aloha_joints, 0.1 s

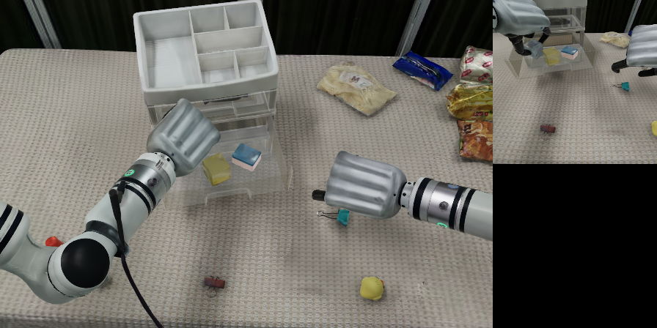R joints 46 -79 -3 -75 -113 51 -25, 396 -154 60, 14 1 -99, 16 99 3, 50, tips -25 97 120, -41 138 139, -36 84 80, -50 86 65, -64 81 48. L joints -56 -96 -11 -103 37 75 95, 443 112 102, 32 9 -94, 80 -56 21, 30, tips -4 96 117, 16 123 145, 18 85 84, 34 85 74, 52 85 66. Camera 2 -1 712, 57 2 -82, 5 -100 1
[-0.970, -1.675, -0.188, -1.799, 0.652, 1.304, 1.664, 0.29, -0.004, 0.096, 0.117, 0.016, 0.123, 0.145, 0.018, 0.085, 0.084, 0.034, 0.085, 0.074, 0.052, 0.085, 0.066, 0.809, -1.379, -0.046, -1.312, -1.973, 0.886, -0.437, 0.48, -0.025, 0.097, 0.120, -0.041, 0.138, 0.139, -0.036, 0.084, 0.080, -0.050, 0.086, 0.065, -0.064, 0.081, 0.048]

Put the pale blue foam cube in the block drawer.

[-0.967, -1.682, -0.183, -1.783, 0.660, 1.298, 1.656, 0.23, -0.004, 0.096, 0.117, 0.016, 0.123, 0.145, 0.018, 0.085, 0.084, 0.034, 0.085, 0.074, 0.052, 0.085, 0.066, 0.828, -1.399, -0.082, -1.251, -2.019, 0.911, -0.398, 0.55, -0.025, 0.097, 0.119, -0.041, 0.137, 0.139, -0.036, 0.084, 0.080, -0.050, 0.086, 0.065, -0.064, 0.081, 0.048]
